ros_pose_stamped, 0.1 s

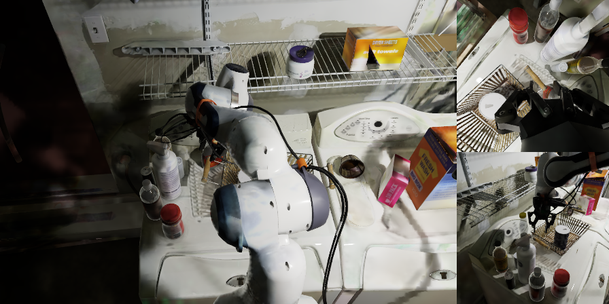R 552 112 188, -8 27 -96, 80 59 10, 56. Camera -237 114 1102, 65 -6 -76, -9 -100 1
pose: {position: {x: 0.5519, y: 0.1117, z: 0.1876}, orientation: {x: -0.443, y: -0.885, z: -0.105, w: 0.096}}
gripper: {position: 0.0558}

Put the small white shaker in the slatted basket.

pose: {position: {x: 0.5644, y: 0.1547, z: 0.1730}, orientation: {x: -0.505, y: -0.843, z: -0.149, w: 0.112}}
gripper: {position: 0.0559}
